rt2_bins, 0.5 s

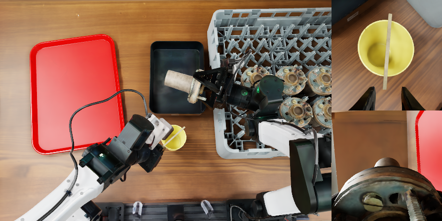R 336 -62 211, 33 94 -1, -3 0 -100, 93. L 182 45 124, 25 -49 -83, -70 -69 20, 28. Camera 42 30 909, 30 -1 -95, -3 -100 0

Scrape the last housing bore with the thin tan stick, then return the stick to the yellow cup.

0 128 128 128 128 128 128 114 121 126 123 152 116 116 184
